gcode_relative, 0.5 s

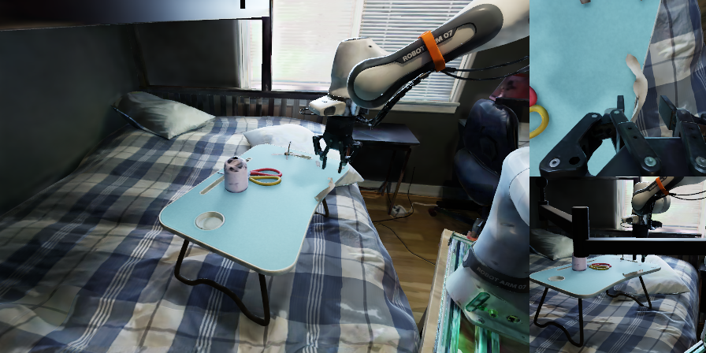R 439 15 334, 1 3 -100, -98 -22 -2, 45. Camera 144 684 734, 55 -65 -52, -77 -64 0

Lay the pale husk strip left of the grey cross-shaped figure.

G91 G1 X-0.3 Y-1.4 Z-37.4 A0.7 B-3.0 C-0.4 S46.2
